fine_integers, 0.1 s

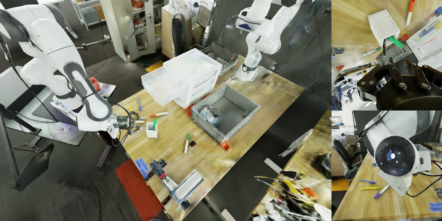R 614 -93 178, 71 49 -51, -22 84 50, 32. Camera 861 -492 924, -16 57 -81, 97 26 0
61428,-9269,17762,148,21944,7159,3184

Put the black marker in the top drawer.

62927,-10749,16826,-72,21705,6648,3189
